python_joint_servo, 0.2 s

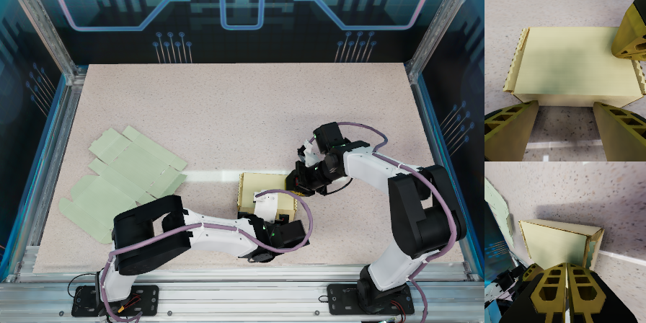R joints 16 95 52 -33 -35 25, 273 -124 52, 2 61 -79, -5 -79 -61, 0. L joints -75 115 67 -25 -42 -65, 207 -53 25, 70 -5 -71, -7 -100 -1, 75. Camera -163 7 951, 50 -1 -86, -1 -100 0
right.servo_j([0.288, 1.655, 0.906, -0.574, -0.603, 0.433])
right.gripper.move(0.000)
left.servo_j([-1.315, 2.006, 1.168, -0.437, -0.727, -1.131])
left.gripper.move(0.075)

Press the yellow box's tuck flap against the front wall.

right.servo_j([0.306, 1.655, 0.907, -0.581, -0.564, 0.444])
left.servo_j([-1.302, 2.010, 1.169, -0.424, -0.727, -1.117])
left.gripper.move(0.076)
